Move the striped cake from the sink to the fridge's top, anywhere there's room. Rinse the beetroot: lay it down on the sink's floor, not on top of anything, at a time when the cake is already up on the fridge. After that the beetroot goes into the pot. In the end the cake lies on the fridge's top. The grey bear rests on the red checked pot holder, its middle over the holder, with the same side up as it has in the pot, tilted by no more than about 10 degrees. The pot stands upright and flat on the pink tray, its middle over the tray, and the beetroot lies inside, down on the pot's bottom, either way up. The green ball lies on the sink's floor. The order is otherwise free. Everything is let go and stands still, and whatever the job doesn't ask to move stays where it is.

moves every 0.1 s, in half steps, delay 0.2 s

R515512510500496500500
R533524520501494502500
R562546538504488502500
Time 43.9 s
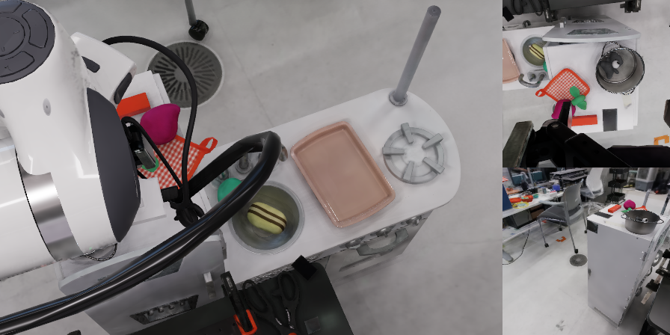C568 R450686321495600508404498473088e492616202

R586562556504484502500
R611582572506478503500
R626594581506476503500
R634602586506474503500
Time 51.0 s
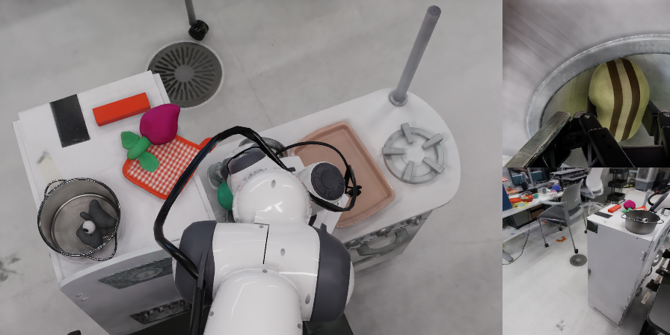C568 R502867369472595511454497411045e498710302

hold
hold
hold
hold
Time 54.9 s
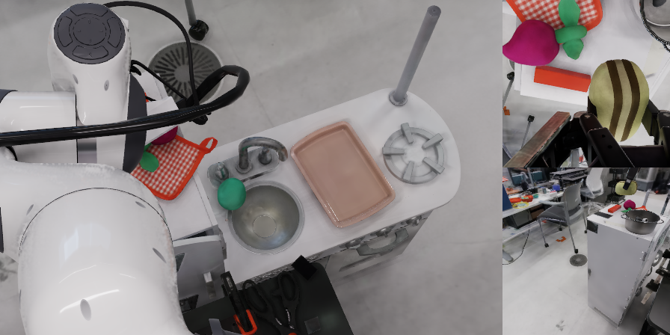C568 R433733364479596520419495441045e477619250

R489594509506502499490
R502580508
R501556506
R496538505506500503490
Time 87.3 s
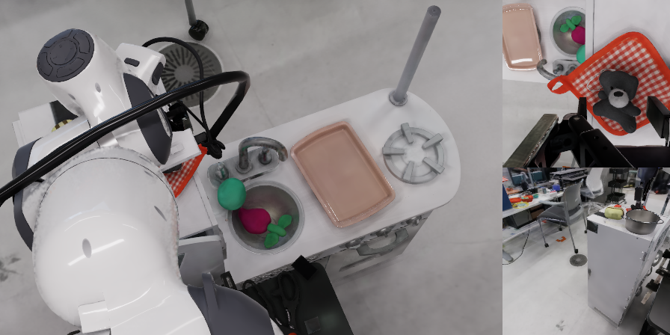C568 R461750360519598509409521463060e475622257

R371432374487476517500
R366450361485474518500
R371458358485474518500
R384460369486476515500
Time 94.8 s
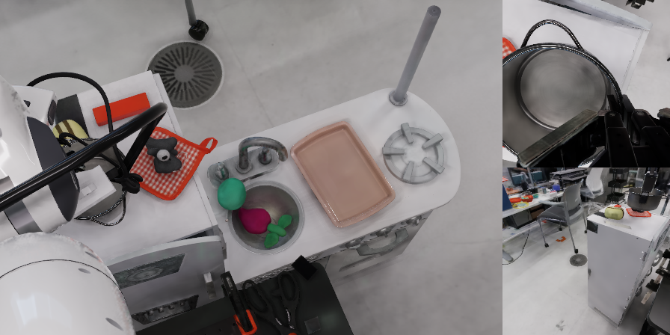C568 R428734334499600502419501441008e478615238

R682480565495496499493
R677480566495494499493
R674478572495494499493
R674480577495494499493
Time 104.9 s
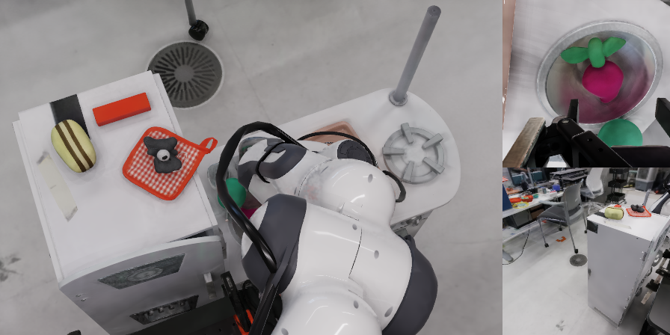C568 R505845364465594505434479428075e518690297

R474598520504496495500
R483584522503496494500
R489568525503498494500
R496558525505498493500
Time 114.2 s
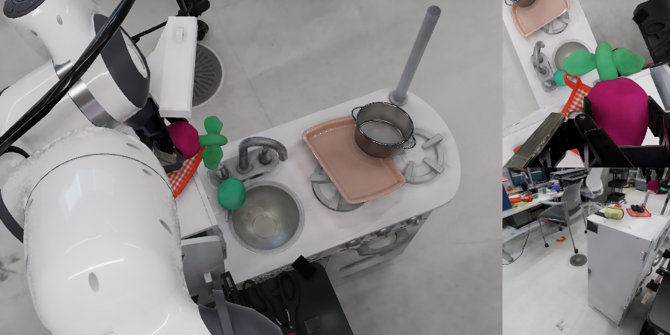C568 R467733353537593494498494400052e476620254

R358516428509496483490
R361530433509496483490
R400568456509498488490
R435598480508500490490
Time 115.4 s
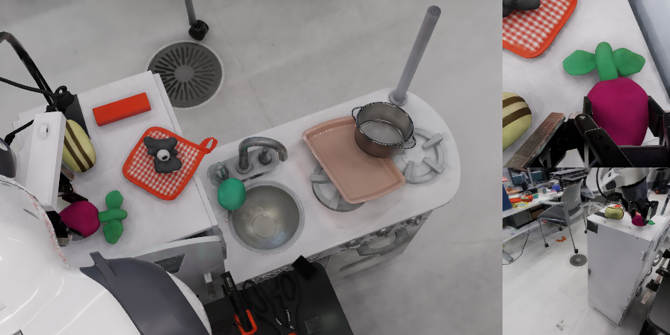C568 R431756333547588495502493400052e462627261

R500508521512502500490
R500506521512500500490
R500506521512500500490
R500506521512500500490
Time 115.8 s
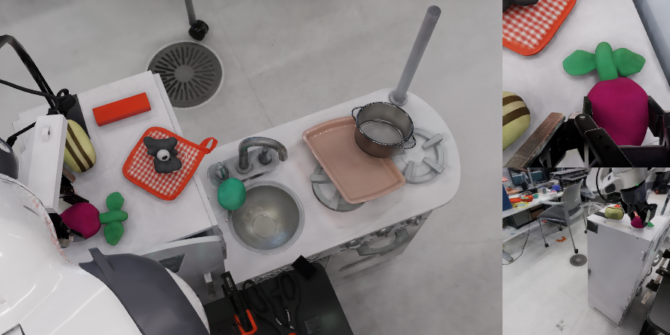C568 R431758333547588495502493400052e462628262

R502506515509502499521
R501506506504502500521
R500504500502500499521
R499502498502500499514
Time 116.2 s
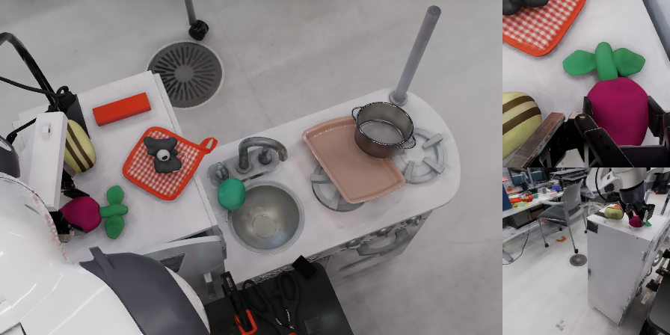C568 R431758336546589498501497400055e461628262

R498500497502500499505
hold
hold
hold
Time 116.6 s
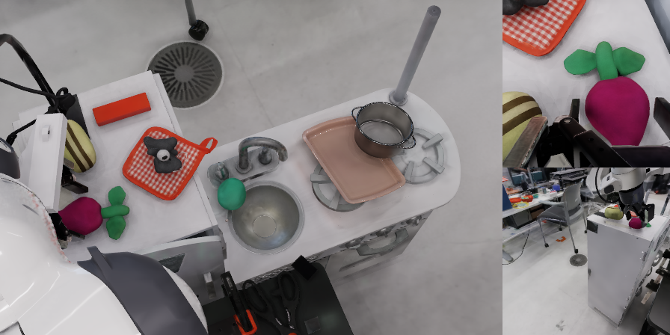C568 R431758336547588499501498400073e461628262

R503498501
hold
hold
hold
hold
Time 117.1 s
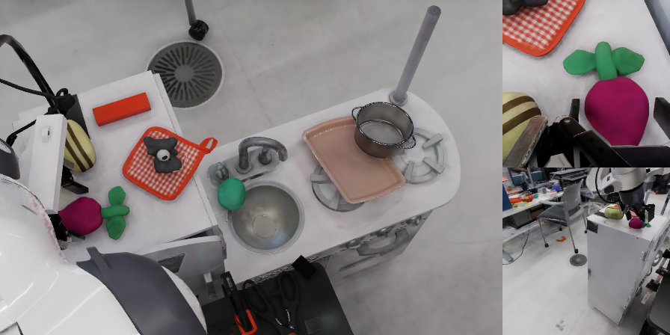C568 R431759336547588499501498400073e461628262

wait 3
R496476500
R489454502
R493418508
R499386514
R547386528500504504500
R590398543505510513500
R638430549506514518500
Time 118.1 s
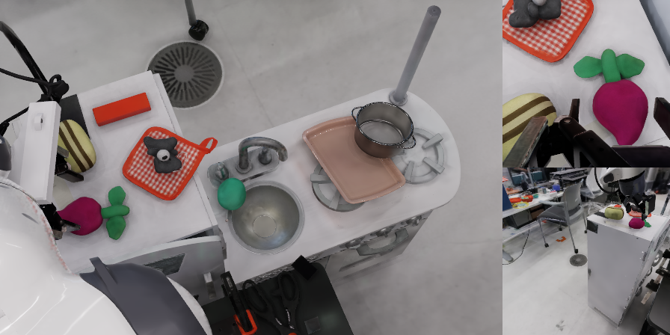C568 R430749339547588502501502400073e463625258

R667458553508516521500
R675478551509516523495
R671486546509514523495
R663486546509514523495
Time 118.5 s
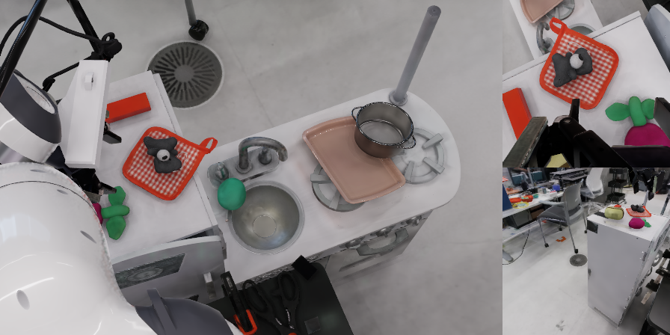C568 R449738349542591505494508401073e472620253

R657484547511514523500
R656484553511512523500
R657486554513512522500
R657498559513512522500
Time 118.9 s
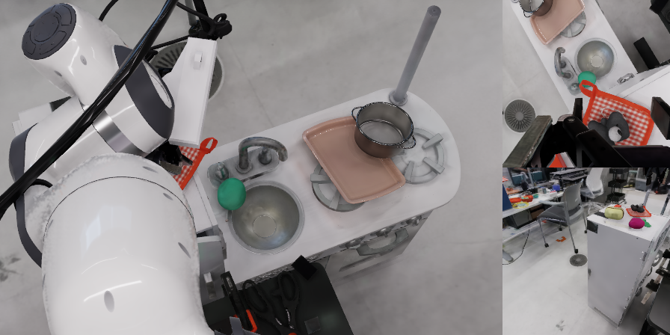C568 R476736358533594508484514402068e480618250

R656510562513512522500
R652532566513514522500
R650552575513514522500
R643578583511516519495
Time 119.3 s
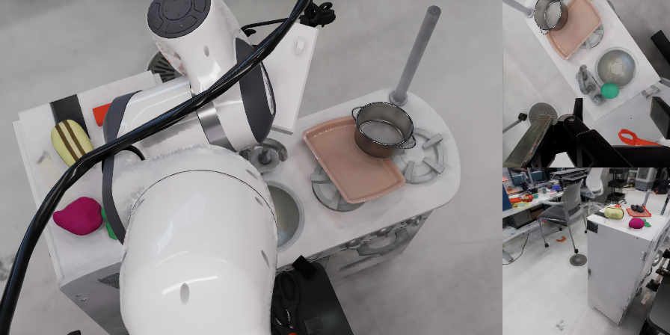C568 R502734366524596514475520405067e486619251

R639600588508516514495
R626626589506518510495
R612646590503518510500
R599662586503518510500
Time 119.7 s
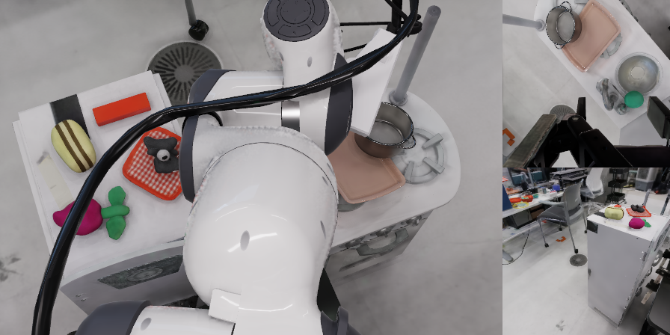C568 R524742374517597518463524410062e491623261

R589672585503516510500
R582678584503516510500
R578682582504516511500
R570686577505512509500
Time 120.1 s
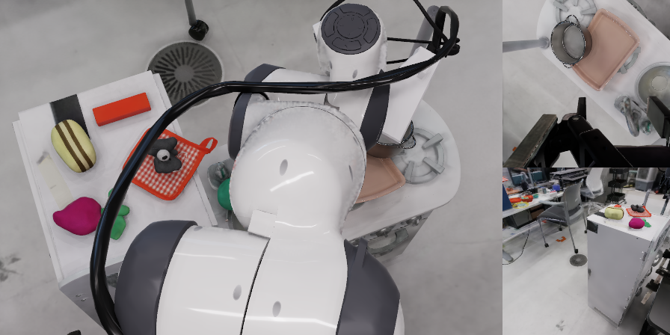C568 R540763382517597518453524415061e496636278

R564692574505510509500
R550688566504504507500
R539682558504502507500
R527658551504500507500
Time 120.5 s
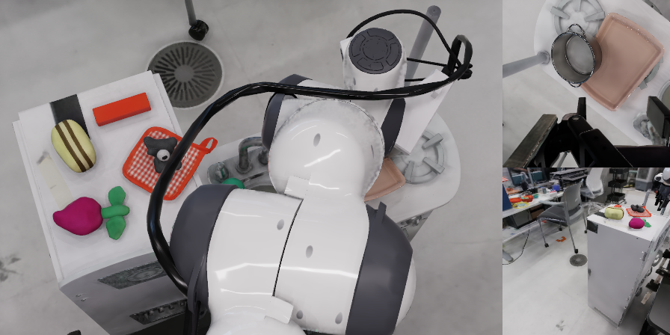C568 R550787389516597518447524419061e504655291

R519634544504500507500
R513598539504498507500
R509572532503498505500
R506546526503500505500
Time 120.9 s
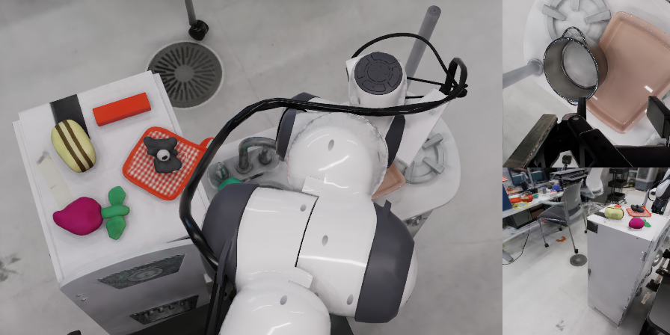C568 R554808393516597518446524419061e508673298

R502530520501500506500
R501522513501500506500
R500520507501500506500
R499520503500500507500
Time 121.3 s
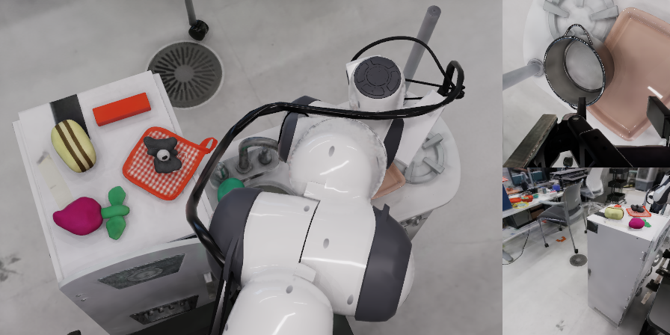C568 R555813396516597520447525419061e509680299

R498522501500500507500
R498520501500500507500
R498516501
R498508501
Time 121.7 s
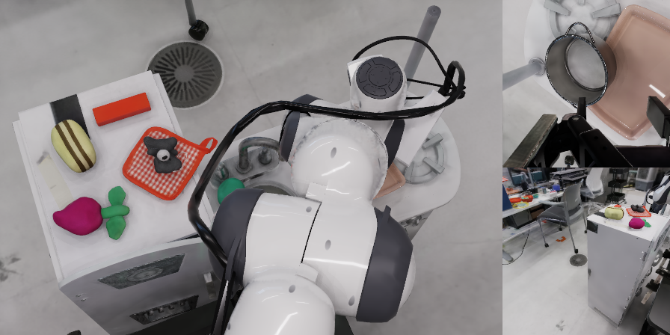C568 R555814396515597520446525420061e510681299

hold
R496496500
R497496499
R498496497
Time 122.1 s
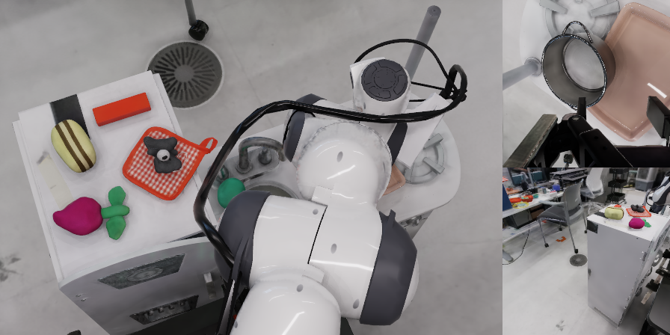C568 R555816397513597520445524420061e511683299

R500498496
R500498496
R500498496
R500498496
R500498496
R500498496
R500498496
R500498496
R500498496
R500498496
R500496496
R499496498
R499496498
R500496500
hold
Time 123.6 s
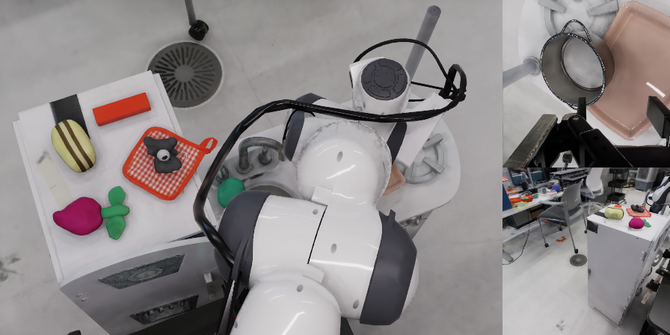C568 R555816397513597520445523420061e511683299

hold
hold
hold
hold
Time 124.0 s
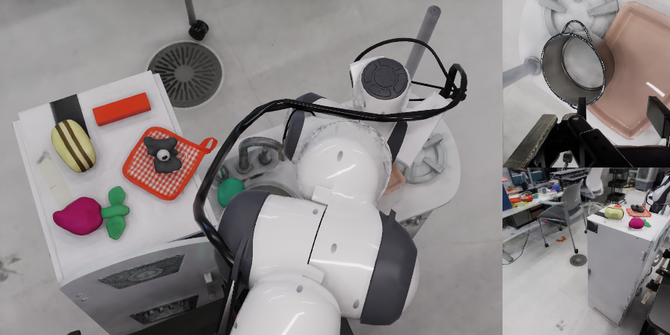C568 R555816396513597520445524420061e511683299

R503522505499500498492
R506544510499500498492
R510576517500500500489
R515602526502500499495
R518606531502500499495
R519600533
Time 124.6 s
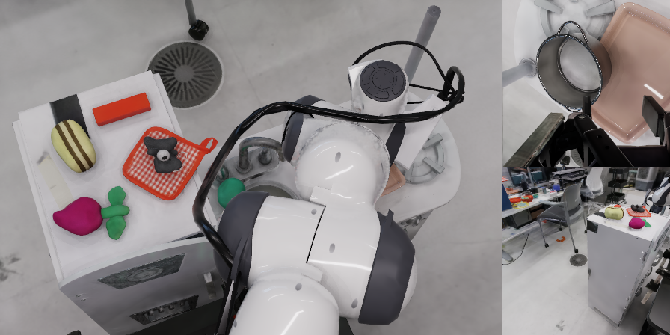C568 R555819396513597519446522419051e511686299

R521584532
R521570532
R522560529
R520558526
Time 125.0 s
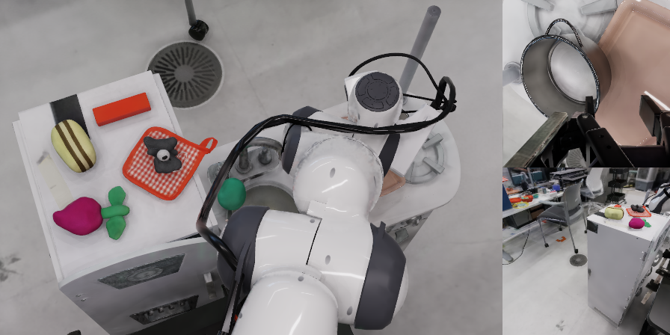C568 R555831397513598518447522418048e511698300

R520554523
R518550519504504500500
R516538516504504500500
R517528513504504500500
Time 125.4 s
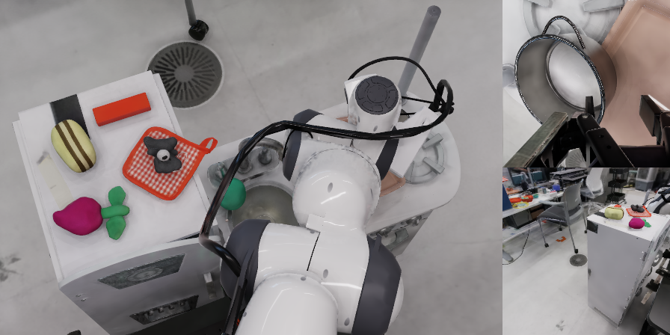C568 R556837399513598518447522418048e512707299

R515520510
R514516508
R513514506503504501460
R512514505503504501460
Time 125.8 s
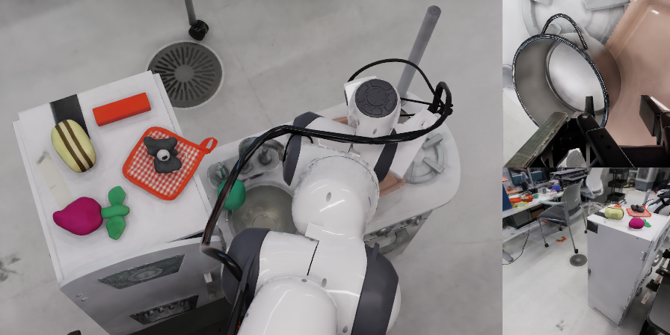C568 R556840400513597519447523418048e512712298

R511510507503504501460
R510504513504504500465
R505496516504502500475
R501492513503500501485
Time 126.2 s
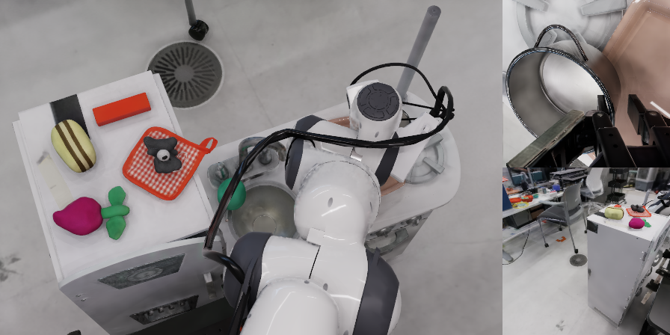C568 R558842399513597518446522419021e512715297

R499492510502500499493
R499492505500500500493
R498494501500500500493
hold
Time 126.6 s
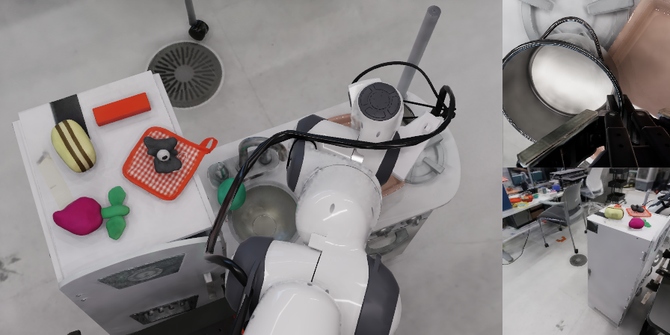C568 R558842401513597520446524420008e513717296

hold
hold
hold
hold
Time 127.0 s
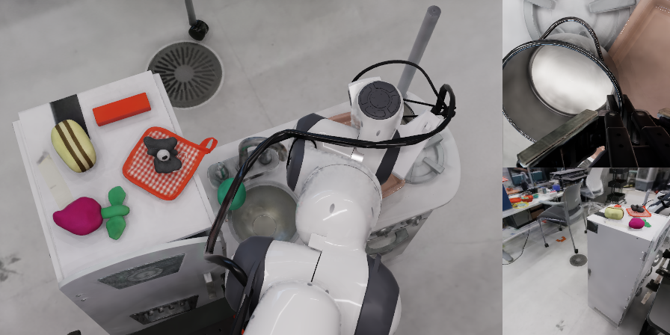C568 R558842401513597520446524420008e513717296

hold
hold
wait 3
R500496500
R499496503
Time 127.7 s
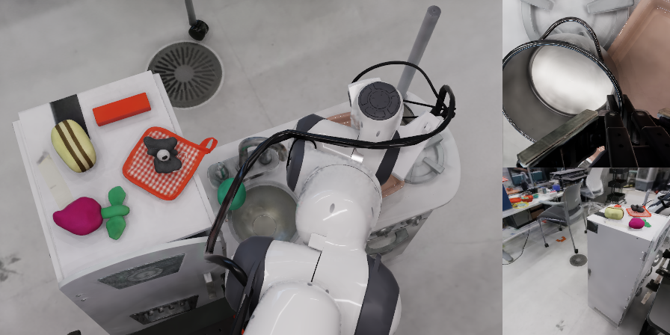C568 R558842401513597519445523420008e513717296

hold
hold
hold
hold
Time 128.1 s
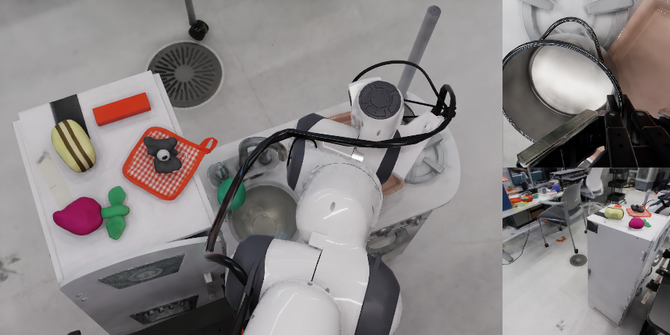C568 R558842401513597519445523420008e513716296

R498488501
R500478500
R499466498
R498458497
R487458486499500503493
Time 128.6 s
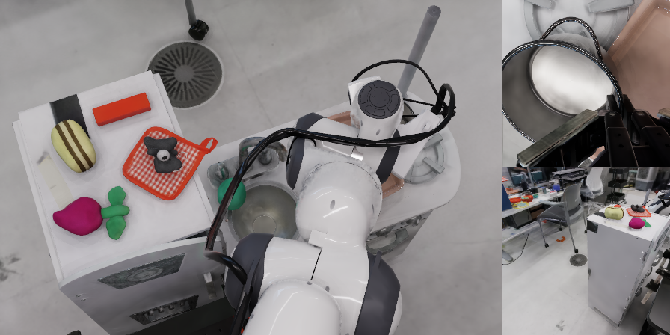C568 R558840401513597520446524420008e513714297

R476462475500500504493
R459474457501500509493
R443484443500498512493
R436490433500498516493
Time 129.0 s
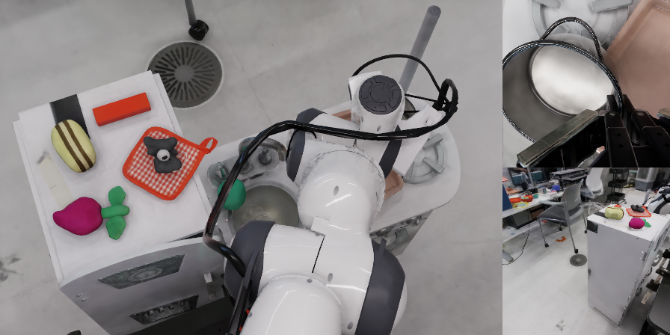C568 R557835400513597521445524420008e513706298

R434490427500498516493
R440488429501498518493
R446486432503498517493
R460486447503500512493
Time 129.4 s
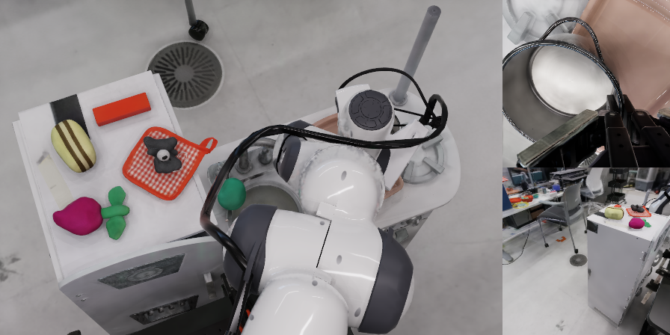C568 R547835393507598521444521420008e513696299

R474486460502500511493
R489486477501500506493
R498488489
R505490497
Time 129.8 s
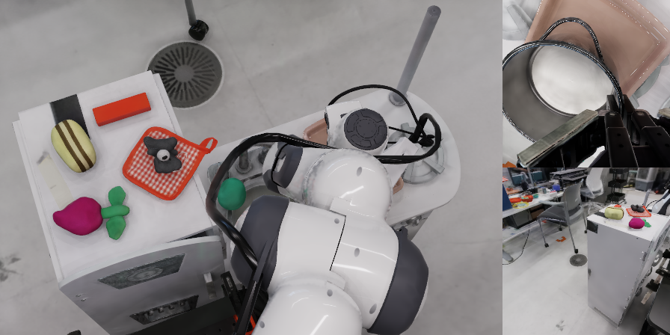C568 R540835385501598521443518420008e515689298

R510492501
R511494503
R512496505
R509498504
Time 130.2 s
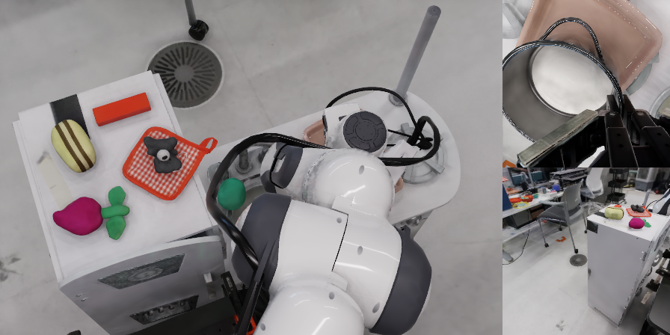C568 R539834384500598521443517420008e516687298

R505500504
R500502504
R498502504
R498502504
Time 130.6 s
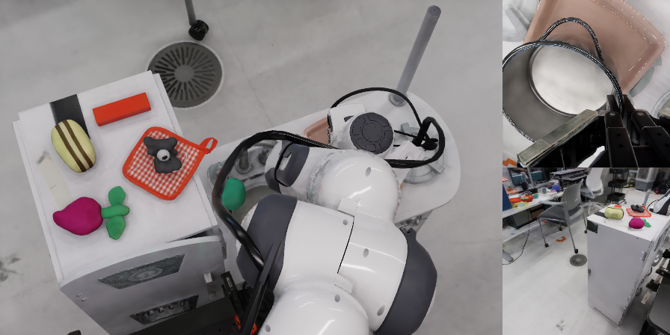C568 R540833384500598522443518420008e517686297

R499502503
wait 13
R501508502500514500493
R500514504500528500493
R499518505500540500493
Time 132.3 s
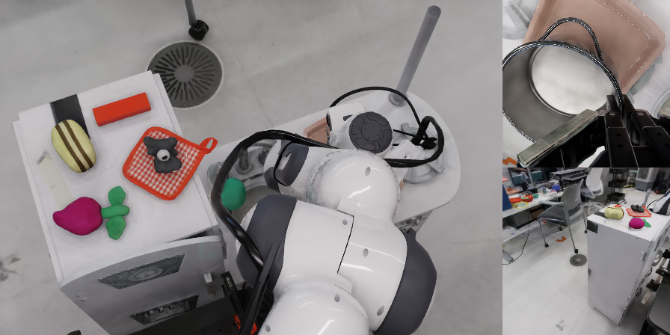C568 R540833384500598522443518420008e516686298

R496520505500546500493
R494524506502534499493
R498528504502522499493
R501532502500512500493
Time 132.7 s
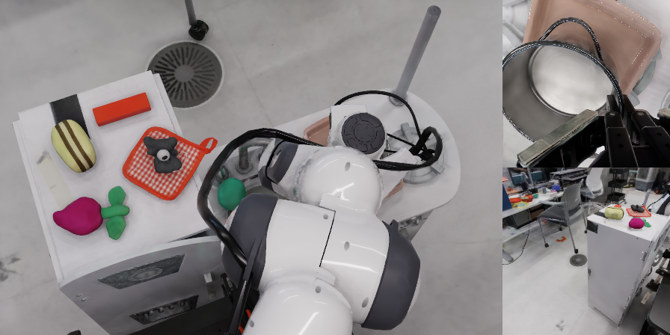C568 R540835384503598522430518431008e513688299

R506534499500508500493
R505530497500506500493
R502526496
R499518494
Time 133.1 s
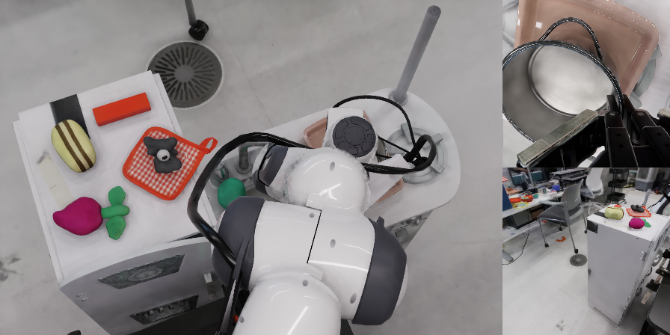C568 R539839384505598521427518434008e510691300

R496510493
R495506491
R493502488
R490502483
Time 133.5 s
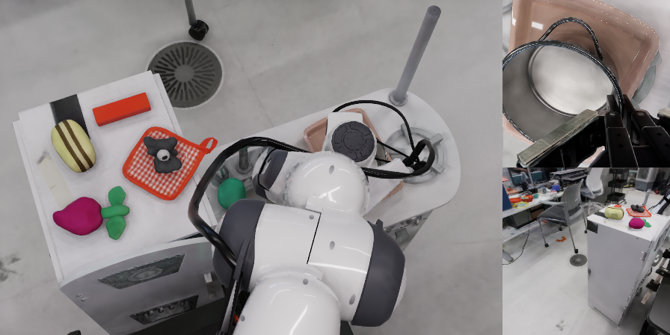C568 R539841384505598521427518435008e510693300

R486502476
R483502471
R481498467
R478496466
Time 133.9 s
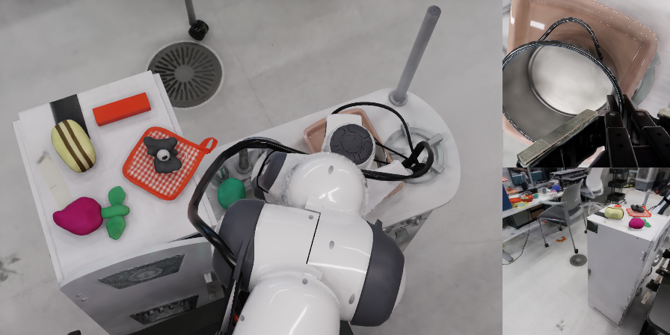C568 R539842383506597522427519435008e510694300

R475496461498504504493
R473494458496504505493
R471494454496504505493
R470494453494504506493
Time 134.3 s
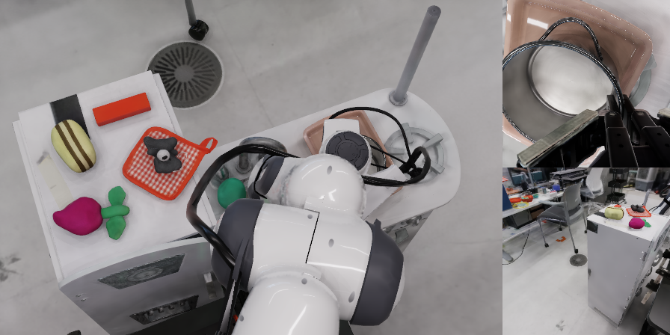C568 R538842382507597524427521435008e510693300

R469494451494504506493
R470494453494504506493
R468494454494504506493
R472494461496504505493
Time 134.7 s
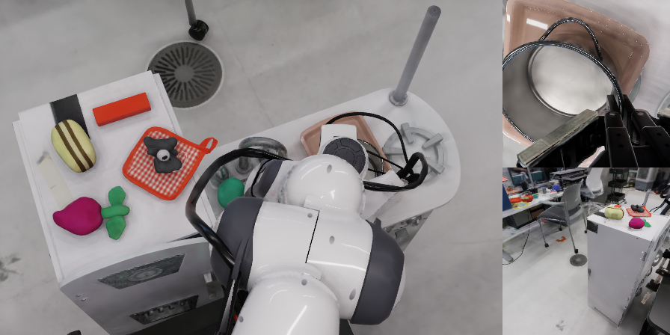C568 R537842379507597524427521435008e510692300

R475494466496504505493
R478494471496504505493
R479494473496504505493
R480494474496504505493
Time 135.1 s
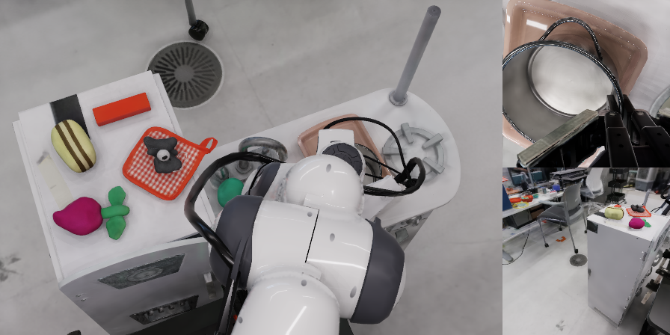C568 R536842377507597523427521435008e509690300

R482494478496504505493
R487494486
R494494494
R500496500
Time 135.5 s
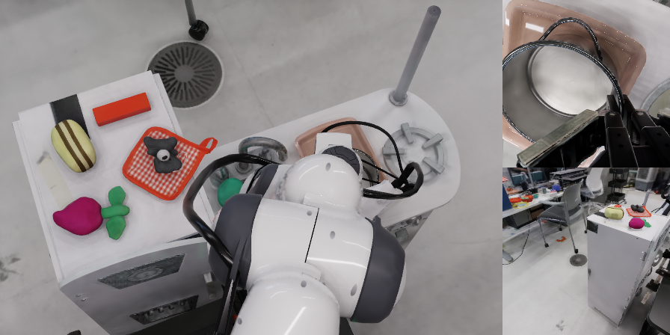C568 R534842374506597522425519436008e509689300

R505496504
R506498506
R506498506
R505500504
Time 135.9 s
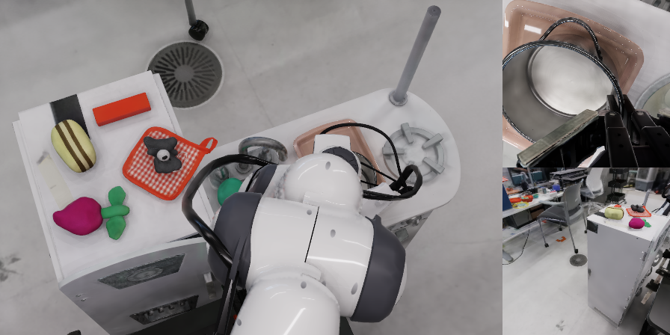C568 R533841373506598521425518437008e509688300

R505502504
R504502502
R502502503
R500502504
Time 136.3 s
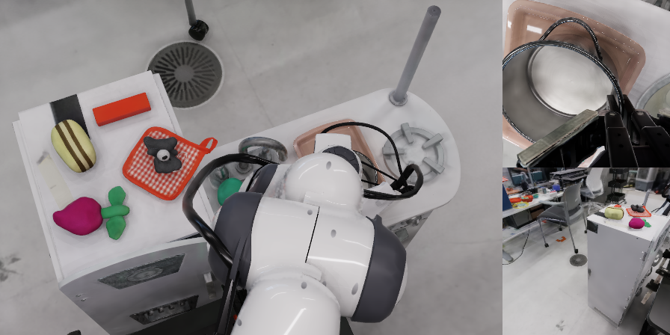C568 R533841373506597521425518437008e509687300

R500502504
R500502504
hold
hold
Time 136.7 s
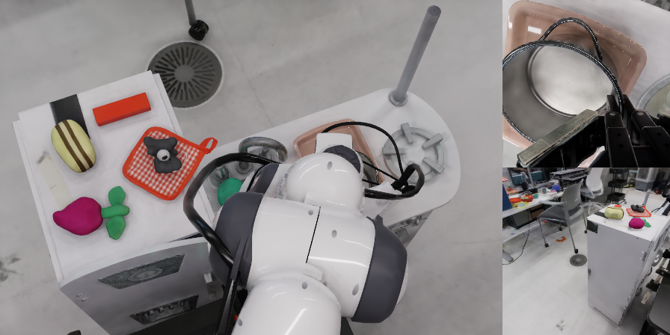C568 R533841373506598521425518437008e510687300

hold
R500504500
R500504500
R500504500
R499504510
R499504519
R499504526
R499504531
R495506535
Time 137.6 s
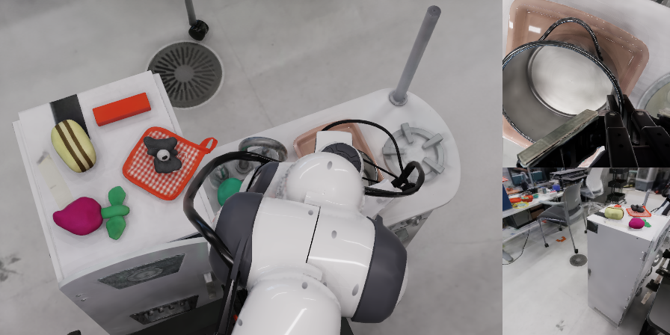C568 R533841374505598521425518436008e509688300

R490506538
R485508541
R483508542
R483508542
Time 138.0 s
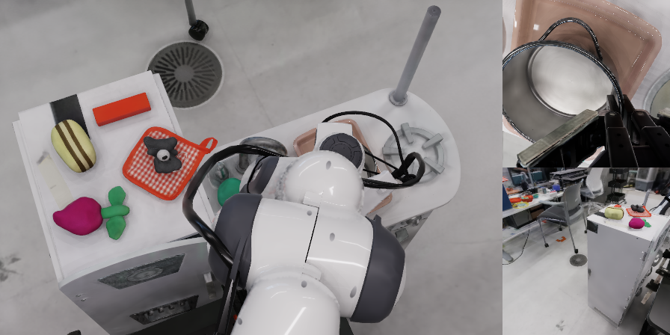C568 R533840379504598521425517436008e509689300

R487508542
R490508534
R491508528
R492508514
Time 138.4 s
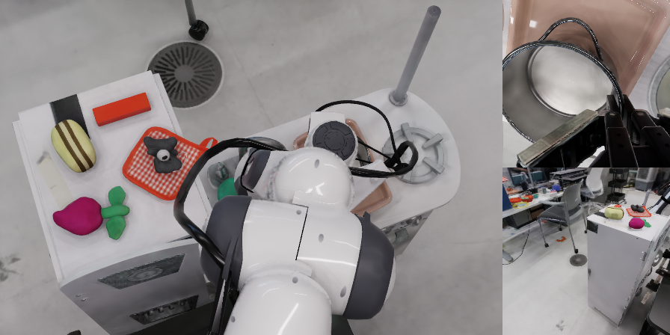C568 R530840384503598522425517436008e507691301

R495508503
R495508496
R497506490
R496504489
